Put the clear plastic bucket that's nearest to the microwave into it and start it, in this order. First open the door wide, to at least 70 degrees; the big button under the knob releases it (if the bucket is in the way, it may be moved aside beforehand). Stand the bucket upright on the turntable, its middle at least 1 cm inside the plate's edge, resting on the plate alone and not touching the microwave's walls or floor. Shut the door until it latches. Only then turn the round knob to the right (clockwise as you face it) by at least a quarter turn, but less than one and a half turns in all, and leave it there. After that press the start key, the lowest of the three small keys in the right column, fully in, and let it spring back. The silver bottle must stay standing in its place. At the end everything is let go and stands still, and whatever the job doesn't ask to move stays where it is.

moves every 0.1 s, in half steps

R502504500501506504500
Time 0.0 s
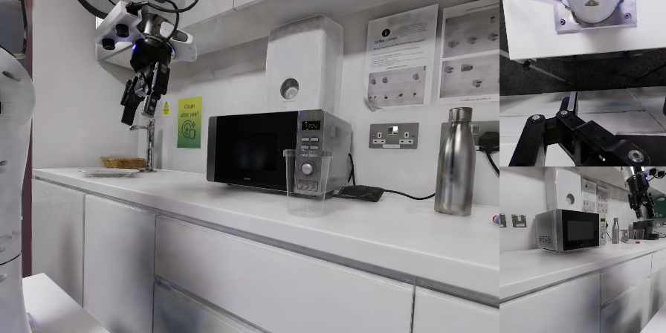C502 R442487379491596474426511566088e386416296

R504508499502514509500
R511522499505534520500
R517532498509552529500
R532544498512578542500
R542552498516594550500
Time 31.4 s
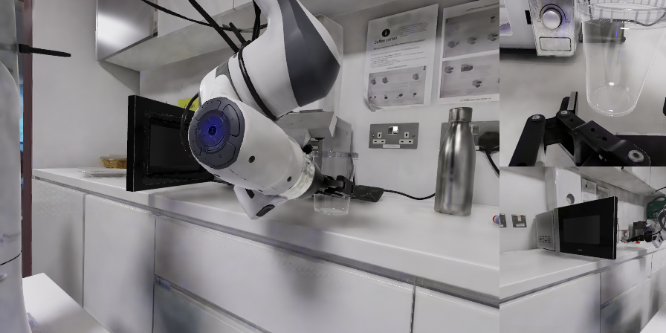C502 R539516386555526580582500443088e431406329

R543520548
R548524547
R546522545
R545520540
R544518540
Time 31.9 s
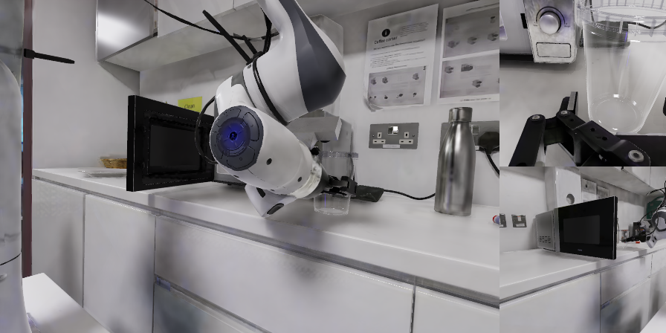C502 R543516393554526580583500444088e435407334

R542516538
R540516539
R540516539
R538518537
R537520534
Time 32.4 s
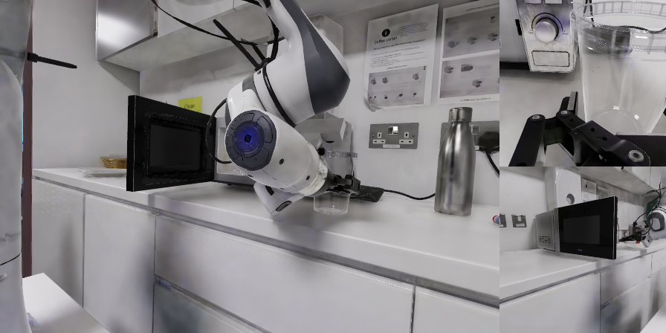C502 R547516398554525580583500444088e437409338

R530520526
R524520519
R522520512
R520518509
R518518509
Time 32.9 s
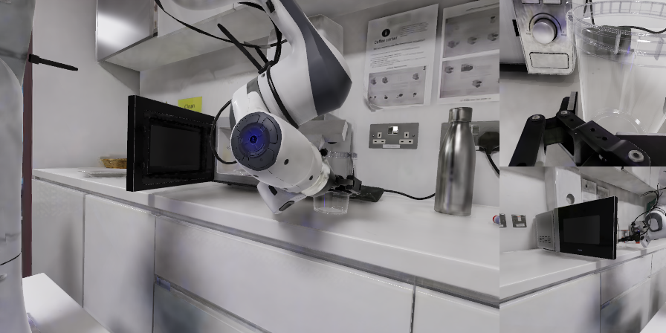C502 R548516400554525580583500444088e439409339

R518516509
R515516508
R511514507
R507508504
hold
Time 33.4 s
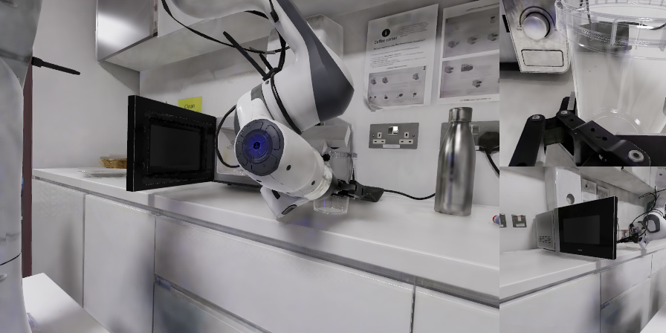C502 R550519401555526579582500443088e441410342

hold
R499496498
R497496497
R497496497
R497496497
R497496497
R497496497
R497496497
R497496497
R497496497
R497496497
R497496497
R497498497
R497498497
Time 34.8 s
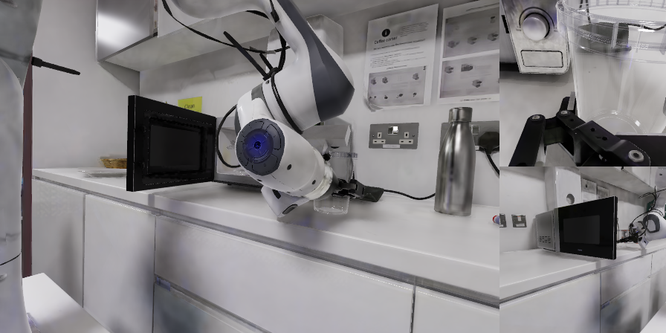C502 R551519401555526579582500443088e441410342

hold
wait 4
R503502505
R503502511
R503502511
R503502511
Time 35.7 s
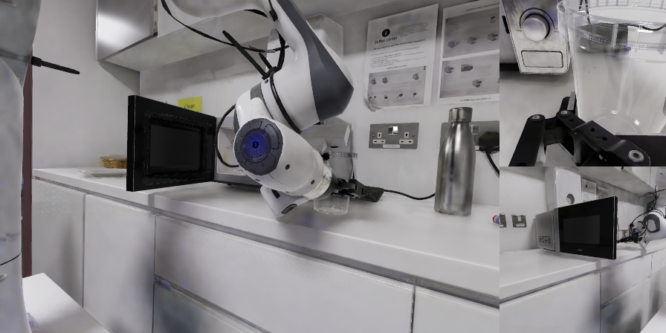C502 R550518401556526579582500442088e440410341

R503502511
R503502511
R503502511
R504502507
R505504505
R504504501
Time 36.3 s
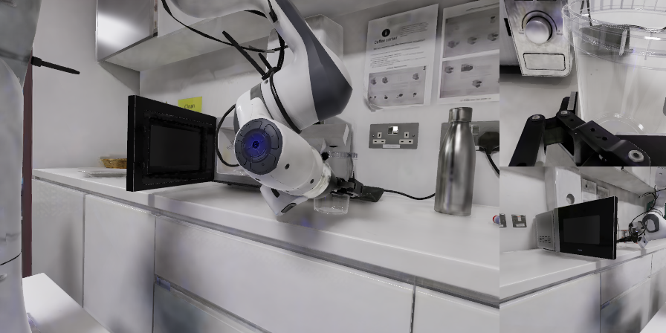C502 R550518402555525579582500443088e440410342

R504506501
R504506501
R502506500
R502504500
hold
